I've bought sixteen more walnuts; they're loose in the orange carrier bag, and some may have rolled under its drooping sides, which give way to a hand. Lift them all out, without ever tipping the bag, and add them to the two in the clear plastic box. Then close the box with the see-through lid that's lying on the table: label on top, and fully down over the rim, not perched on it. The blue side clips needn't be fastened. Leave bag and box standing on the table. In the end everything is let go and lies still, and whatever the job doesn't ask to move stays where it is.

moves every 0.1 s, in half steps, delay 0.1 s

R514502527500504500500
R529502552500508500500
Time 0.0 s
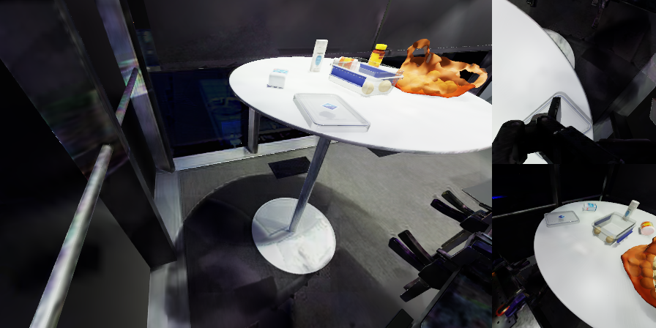C539 R581491320504600509437509423088e668416234

R538504568500510500500
R545504587501512502500
R545502593501512502500
R547502599500512500500
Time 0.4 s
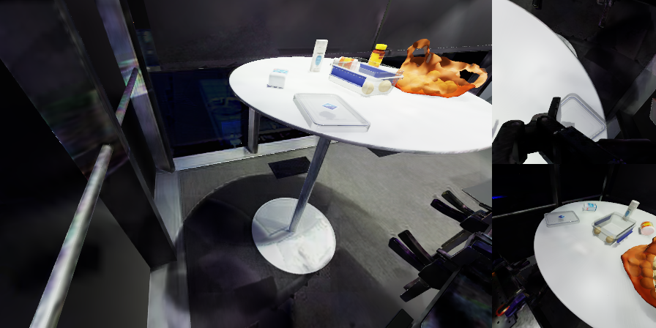C539 R586492327504600508432508427088e667415236

R534498576500508500500
R532496578500510500500
R534494582500510500500
R541494594502514499500
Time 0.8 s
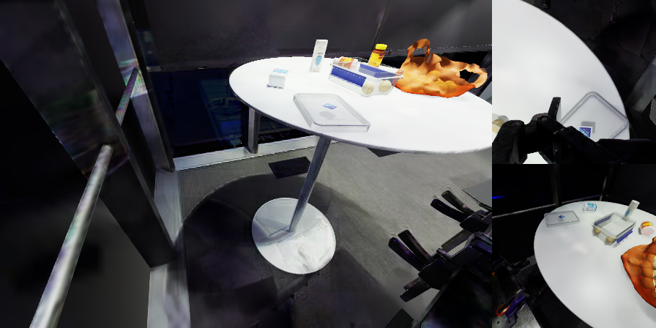C539 R592493338503600507427507432088e664414239

R532494578502510499500
R535496581500510500500
R537498585500512500500
R544496596500516500500
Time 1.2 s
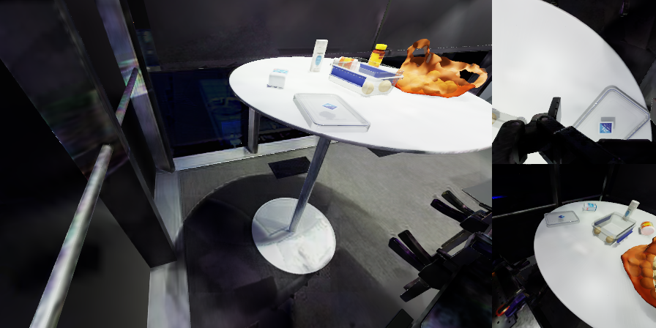C539 R597494347503600506422506437088e661413243

R534496578499510498500
R537496581499512498500
R537496585501514498500
R544496596502516499500
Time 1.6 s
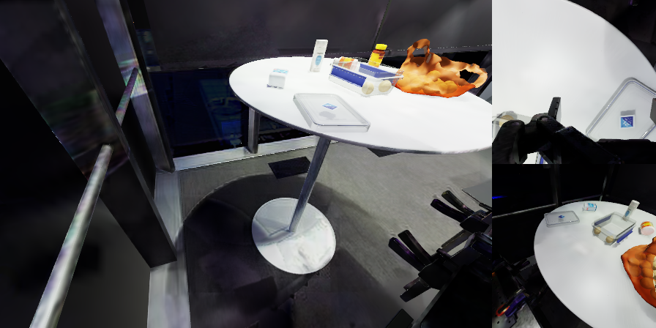C539 R603494357503600505418505444088e658411249

R537496579502514499500
R537498581499514498500
R539498587499516498500
R544498596500520500500
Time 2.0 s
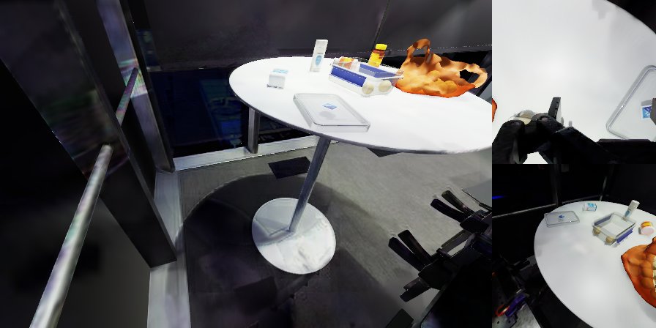C539 R608495367502600504413504450088e655411255

R535496580500516500500
R535498581500518500500
R535498586500518500500
R539498595500522500500
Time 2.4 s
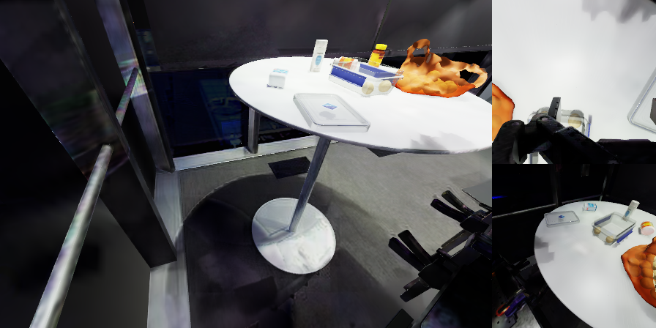C539 R614495377503600504410504457088e652411263

R530498577499518502500
R530498579499520502500
R531498581499522502500
R536496590497524505500
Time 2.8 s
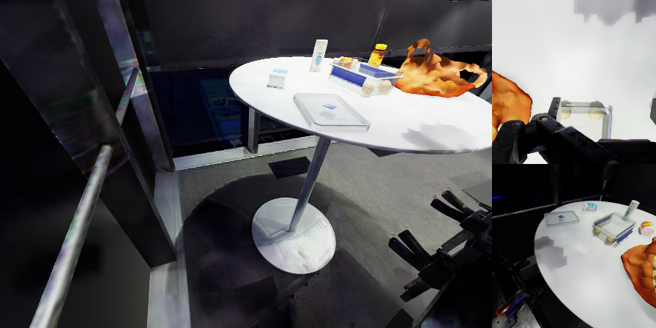C539 R620496388504600504407505465088e649411271

R526496572497520505500
R529498575497520503500
R530498579495520504500
R535496588495522504500
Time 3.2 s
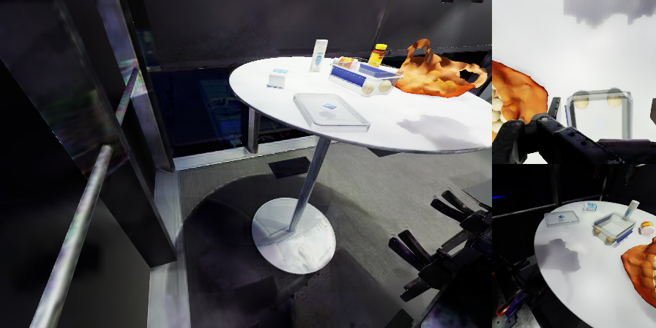C539 R625497398503600504404504473088e647413279

R528496569495518504500
R531498572495518504500
R532498576495520504500
R537496585495522504500
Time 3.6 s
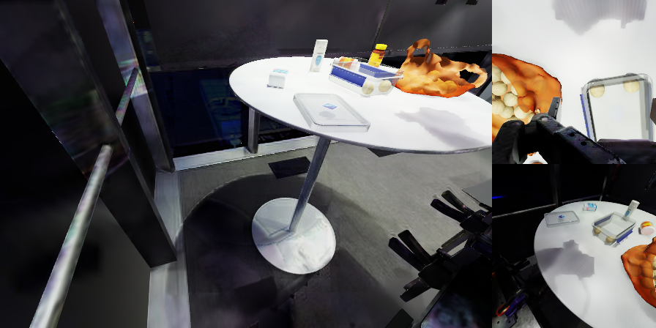C539 R631497408502600503402503481088e645416288

R528494569495518504500
R529496573495516504500
R530498579495516504500
R534496584495518504500
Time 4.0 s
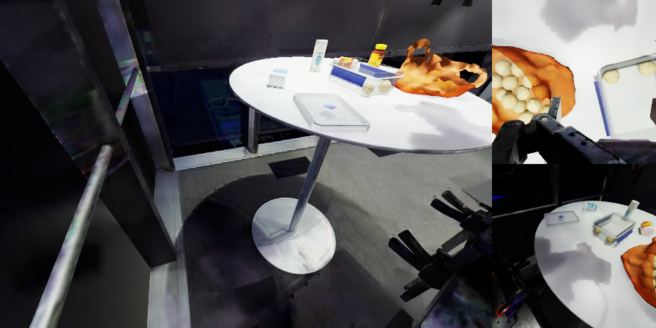C539 R636498418502600502401502488088e643420297

R530496570497516503500
R527498565497514503500
R520496557497512503500
R517494551497510503500
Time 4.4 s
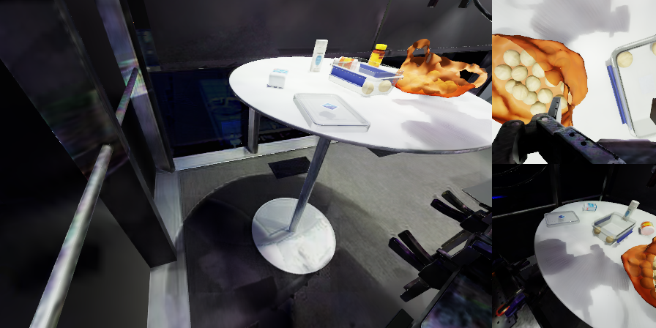C539 R641499427501600502400501494088e643426306

R515492546497510503500
R513492540497508503500
R512492534497508503500
R509494531499506502500
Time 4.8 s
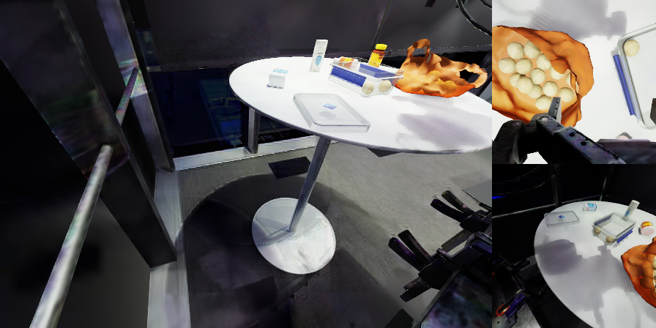C539 R644499432501600501400501497088e643430312

R508494527499506502500
R507494525499506502500
R508492523497506503500
R505492517497506503500
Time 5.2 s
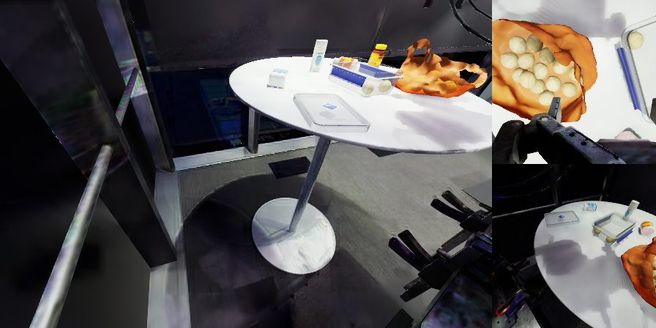C539 R645499436501600501400501498088e644433315

R504492513499506502500
R501492510499506502500
R500492506
R499492504
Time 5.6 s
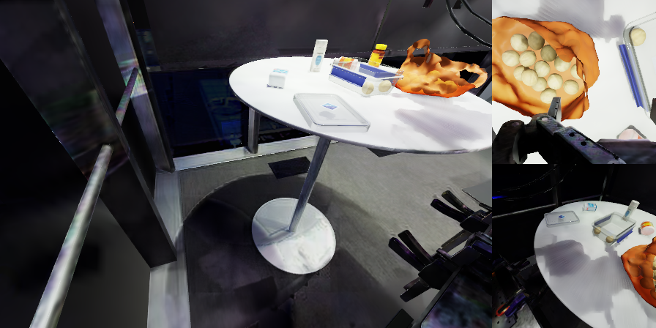C539 R646499437501600501400501499088e644434317

R499492502
R501494502
R501496502
hold
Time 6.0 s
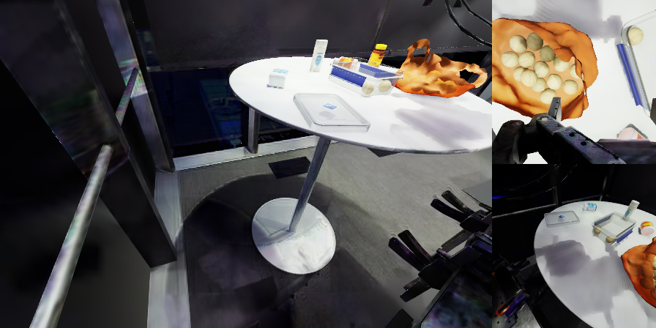C539 R646498437500600500400500501088e644435317

hold
hold
hold
hold
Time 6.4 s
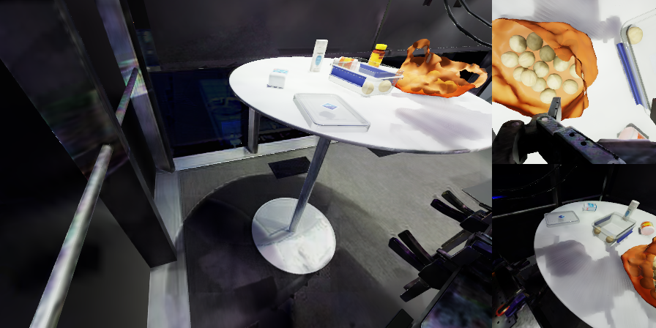C539 R646498438500600500400500501088e644436318

hold
R525518499500502500460
R548534501500504500460
R563548501500506500460
R573560502501508502460
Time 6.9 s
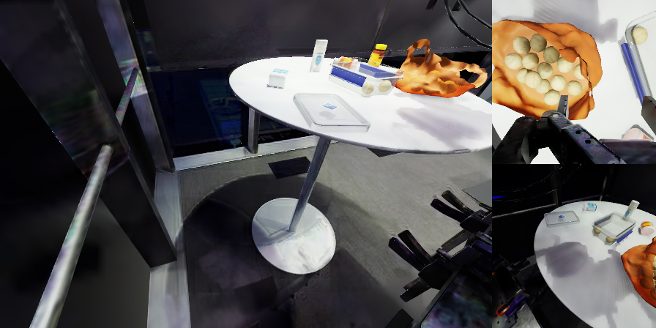C539 R649500437501600499400501503070e645436318

R576566504502508501460
R576568504504508501460
R555550503504504501460
R546556502504504501465
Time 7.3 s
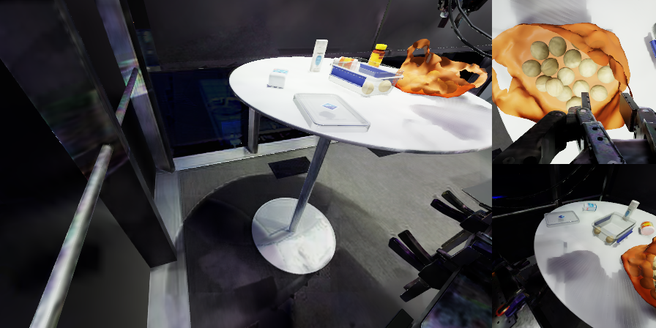C539 R661509438501600498401501511030e648438320

R544562502504504501475
R548576501504506501485
R539564499504504501495
R529572500
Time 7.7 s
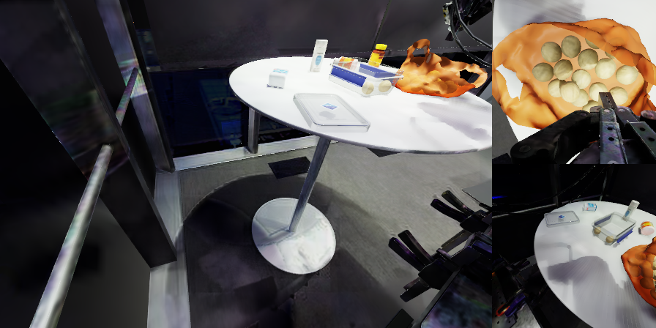C539 R668517438500600498401501516000e649439321

R519578501504502501500
R515590500
R510572499
R503576489
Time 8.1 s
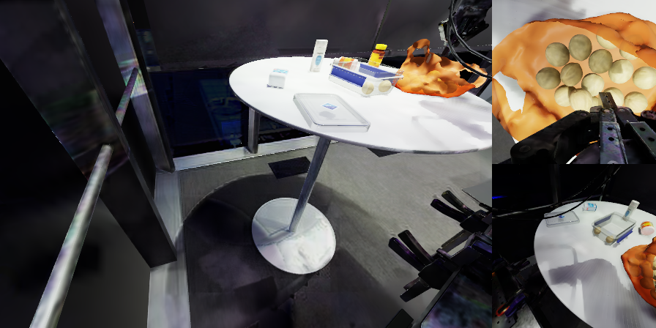C539 R672528439500600498402500519000e650441323

R494578479
R488580472
R476562451
R466540433504494501500
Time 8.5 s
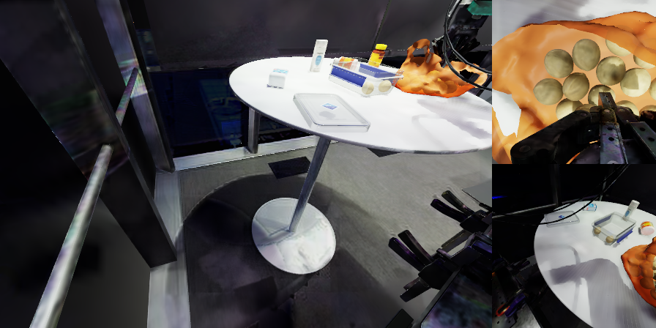C539 R673540437500600498402501520000e650442324

R460514418504494501500
R457492406504494501500
R459478399504496501500
R462476394
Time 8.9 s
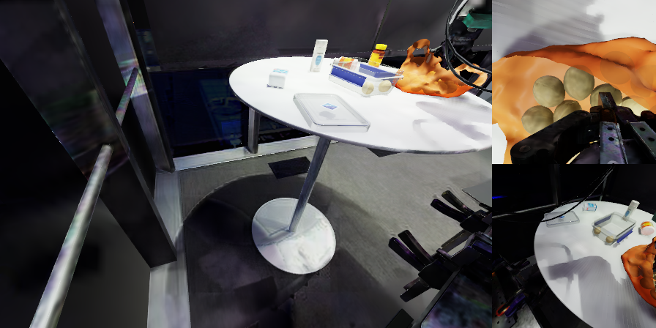C539 R668545430500600498402500520000e648438320

R474482414
R483488434
R494496479503504495500
R502502514503514495500
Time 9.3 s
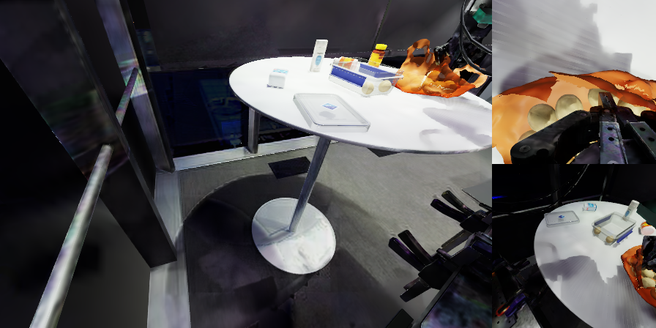C539 R665542422498600499402498520000e647431313

R503508532501528496500
R505514546499540496500
R502522551497548497500
R496526553495550497500
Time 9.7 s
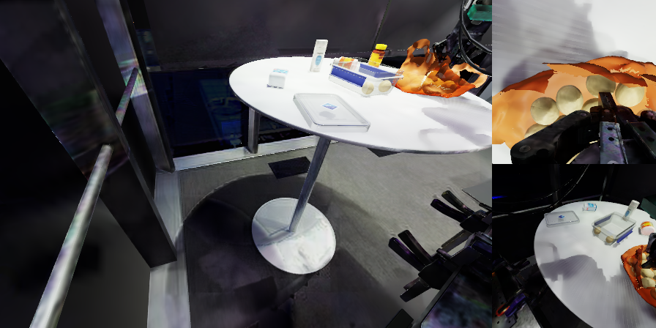C539 R665540426499600502406499534000e646432314

R482528547494552500500
R472526541494552500500
R458524527496554501500
R450520514496554501500
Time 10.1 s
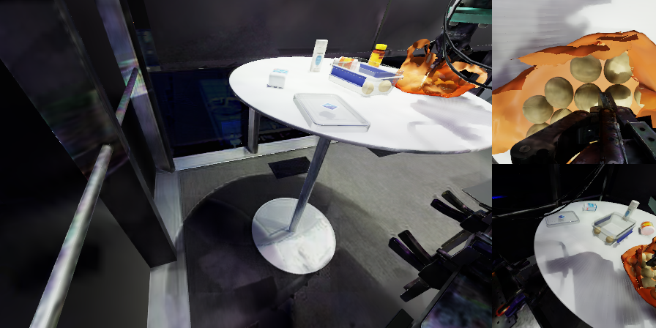C539 R663542433500600502419499558000e645437319

R445518503494550502500
R443516497494546502500
R446516492494532502500
R447516490494518502500
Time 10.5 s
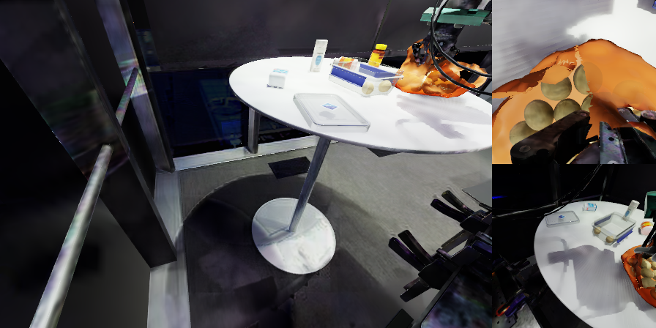C539 R655543435500600502435499576000e641439320

R464516489494508502500
R480516489494504502500
R522506496
R555494503
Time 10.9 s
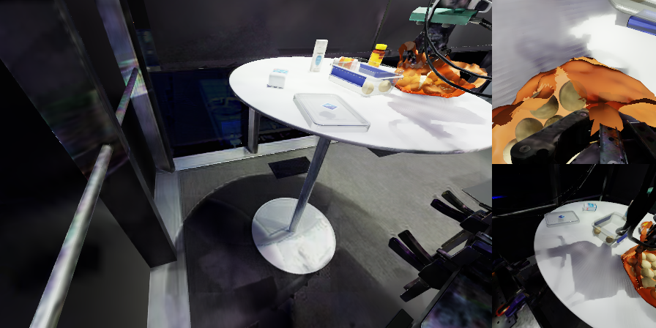C539 R650543435500600502439499580000e639439320

R562490505
R574468512494490502500
R580448517494480502500
R574420521494468502500
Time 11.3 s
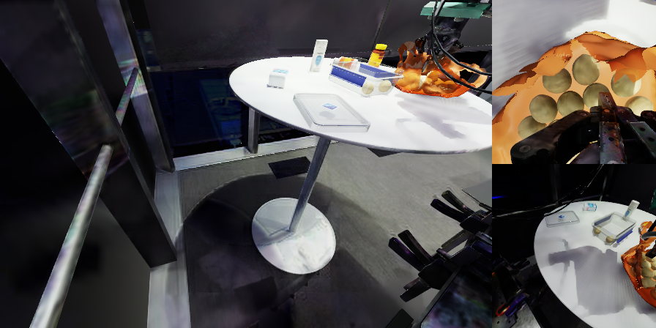C539 R659538436501600502440499580000e642439321

R568402520496460501500
R564392519496458499500
R559390517496458499500
R540426509493468498500
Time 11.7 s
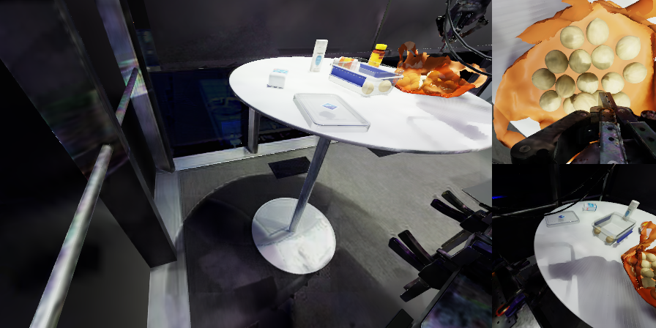C539 R669522440499600502429498570000e647439321

R524466504493478498500
R511502501493486498500
R504522501493490498500
R504526499493492498500
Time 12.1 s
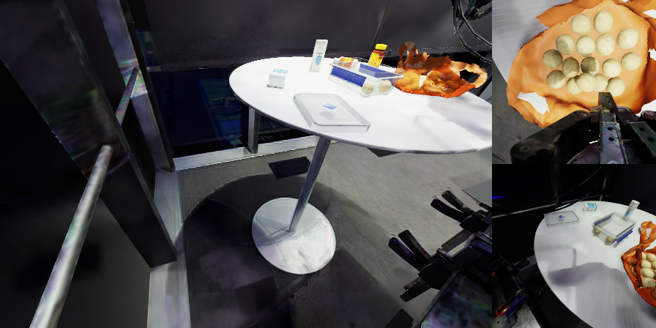C539 R673512441499600502424498565000e650440322

R508522498493492498500
R508514498496494499500
R506506498
hold
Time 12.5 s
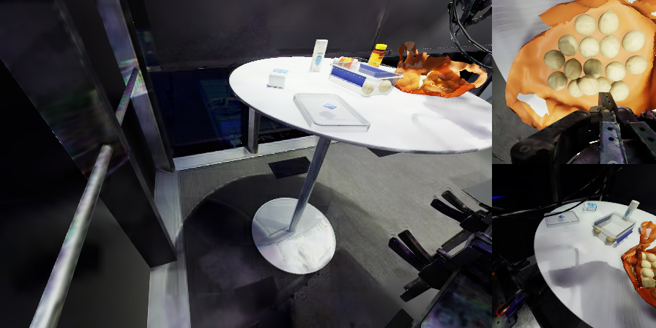C539 R673515441500600500422500562000e650442324

R499496498
R498496499
R498498499
hold
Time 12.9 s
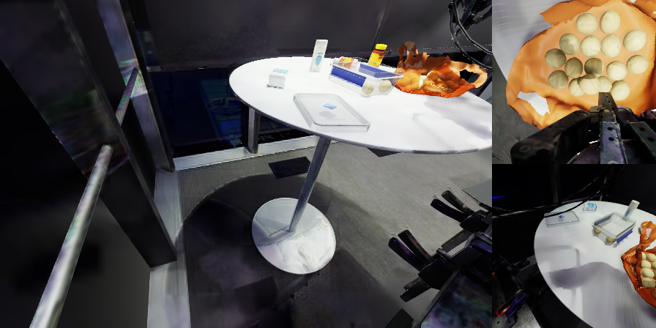C539 R674515441500600500421500562000e651442324

hold
hold
R504526499507492494540
R507552502514484490540
R509572504521476486540
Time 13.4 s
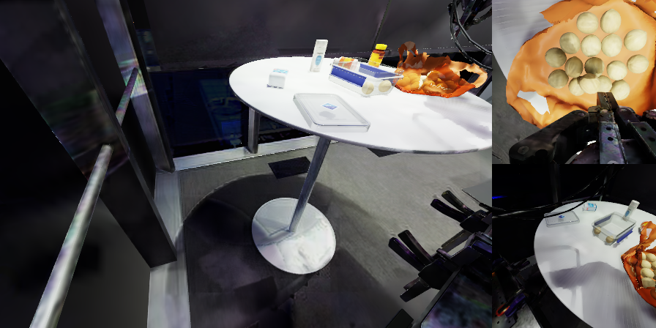C539 R674516442501600501420501560008e650442324

R505582496522472483540
R503584489519476486535
R502578485516480489526
R501566483512486492516
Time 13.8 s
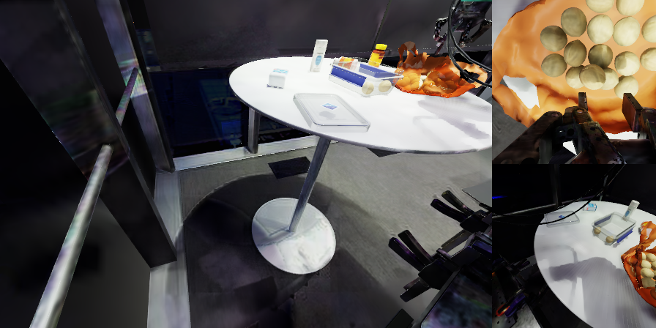C539 R676529445509599510414502550045e648441323

R504552486509492495507
R503540489508496498500
R504532493506498500500
R503528497
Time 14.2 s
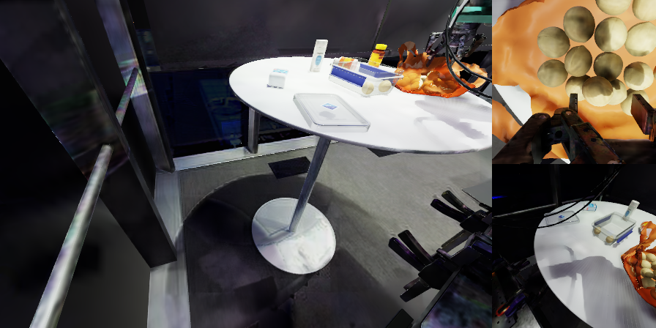C539 R677538444511599513412503547057e647441323

R504526499
R504526501
R505526503
R505526505
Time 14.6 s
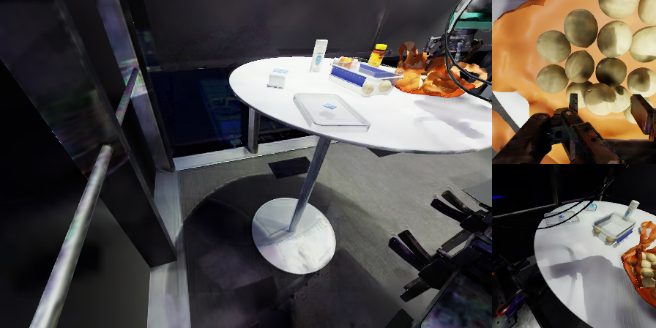C539 R677541444511598513411504546057e647441323

R505524505
R505520505
R505514505
R504508505
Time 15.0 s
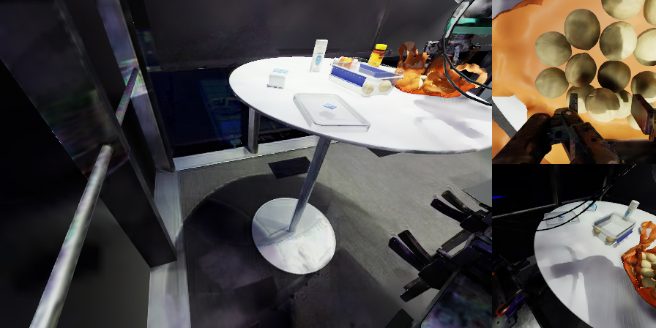C539 R677544444511598513411504546057e647442324

R504504505505500503500
R501504504505500503500
R501504504507500502500
R501504504
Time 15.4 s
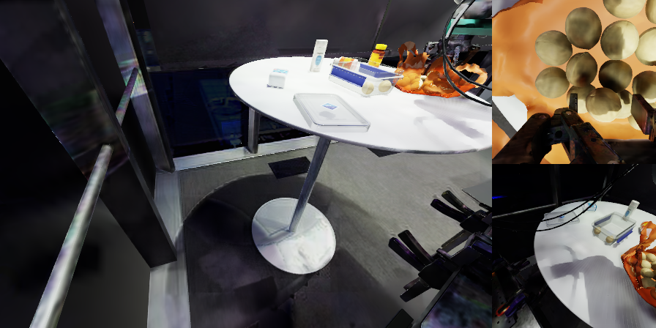C539 R677544444511598514411504546057e647442324

R498504501
R497502497
R497498497
R497496497
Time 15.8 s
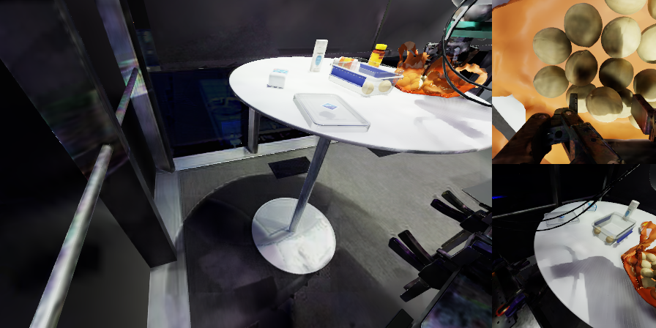C539 R678545445511598516411502546057e647442324

R497496497
R499494496
R499496496
R499496496
R499496496
hold
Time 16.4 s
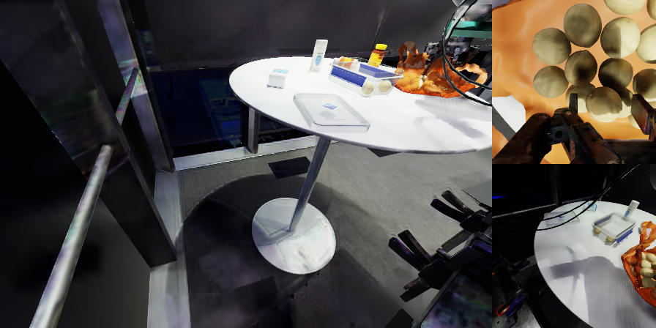C539 R678545445510598516411502546057e647442324

hold
hold
hold
hold
R498502501498500501460
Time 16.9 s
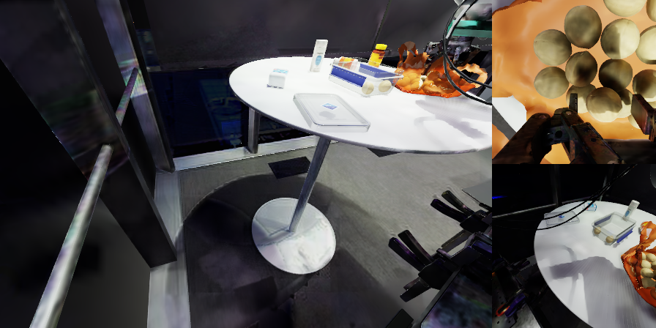C539 R678545444510598516411502546057e647442323

R500500500498500501460
R500500500498500499460
R500500500498500499460
R500500500498500499465
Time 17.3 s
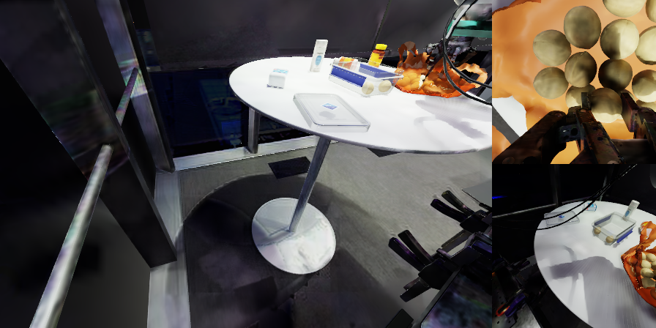C539 R677545444510598516411502546035e647442323

R500500500498500499465
R502500501498500499465
hold
hold
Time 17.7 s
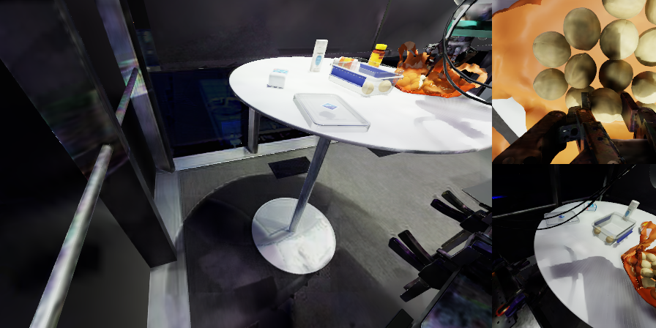C539 R677545444510598516411502546035e647442323

R503500503
R504500505
R499462498
R495424491
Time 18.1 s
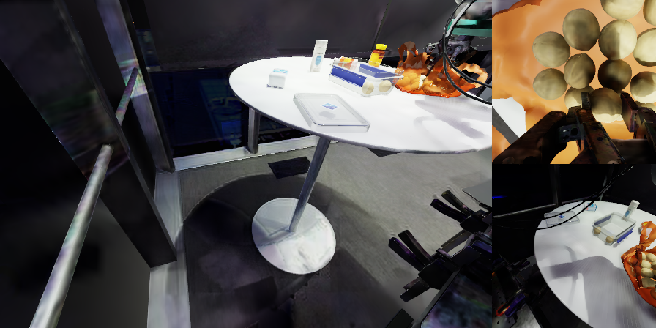C539 R677544444510598515411502546035e647441323

R489382482500502500490
R482352472498504501490
R459346466496508501490
R438354465496510501490
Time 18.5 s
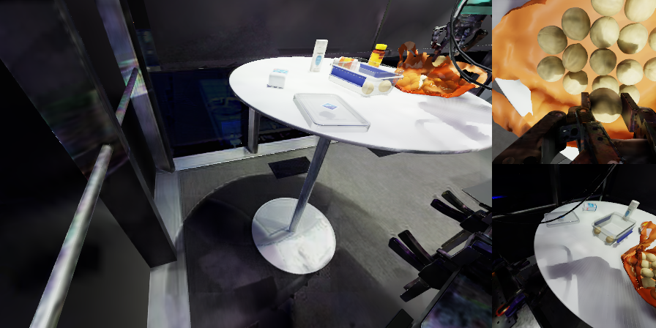C539 R675529444509598515411501545035e647437319

R422392472494512502490
R415428480494512502490
R417454486494512502490
R446478492498510499490
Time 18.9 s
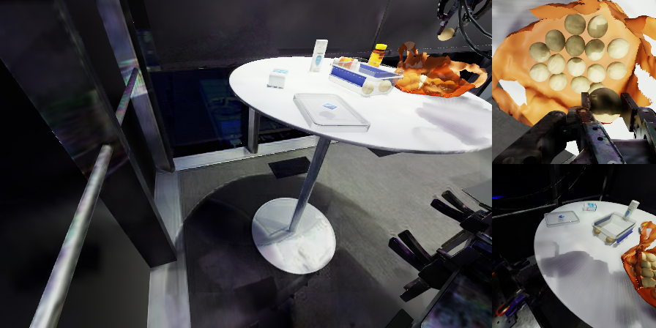C539 R662512440506599512412500547035e644431314

R445488497498510499490
R437494499496512499490
R421494499496512499490
R437496505498510499490
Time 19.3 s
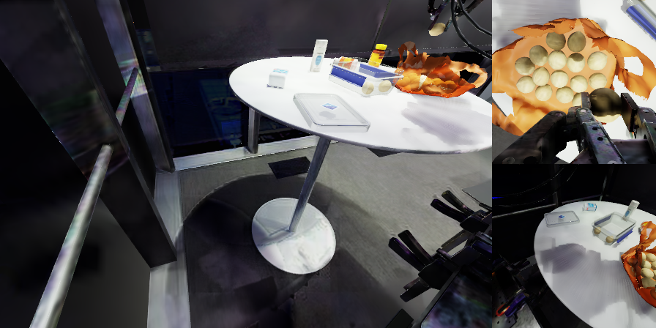C539 R652509439505599510413500550035e642431313

R432500509498510499490
R430504511496510501490
R418506513496512501490
R435508514496510501490
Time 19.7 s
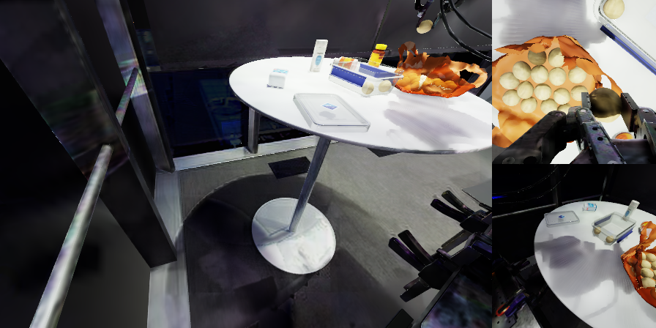C539 R640508438505600507414500552035e639432314

R429508514496510501490
R423508515497512503490
R411508515497512503490
R427508514499510504490
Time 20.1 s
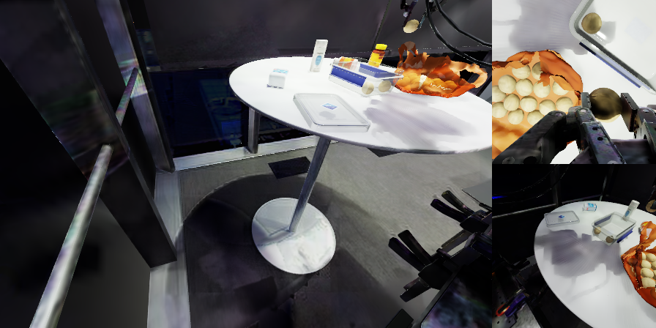C539 R630508439505600505416501554035e636435316

R425520515497510505490
R423532515497512505490
R415542516496512507490
R432536515497510505490
